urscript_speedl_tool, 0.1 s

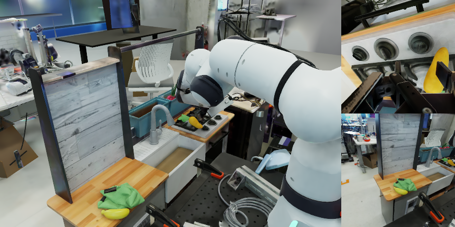R 189 630 1252, 6 89 44, -80 31 -51, 51. Camera 724, 0 44 90, 100 0 0

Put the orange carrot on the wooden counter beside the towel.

speedl(in_tool([-0.031, 0.016, 0.013, 0.05, -0.09, -0.04]), a=5)
rq_move(101)
